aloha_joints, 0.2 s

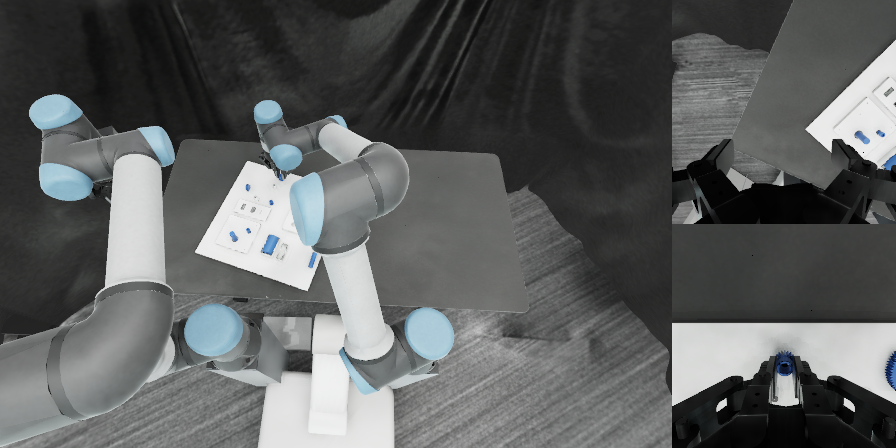R joints -155 -54 87 -123 -90 44, 556 164 47, 0 0 -100, -31 -95 0, 14. L joints -161 -104 113 -98 -90 -6, 320 500 274, 0 0 -100, 42 -91 0, 85. Camera -164 -27 1056, 46 0 -89, 2 -100 1
[-2.817, -1.822, 1.967, -1.717, -1.568, -0.109, 1.00, -2.697, -0.939, 1.517, -2.154, -1.569, 0.760, 0.17]

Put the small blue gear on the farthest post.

[-2.817, -1.822, 1.967, -1.717, -1.568, -0.109, 1.00, -2.698, -0.928, 1.524, -2.169, -1.569, 0.759, 0.00]
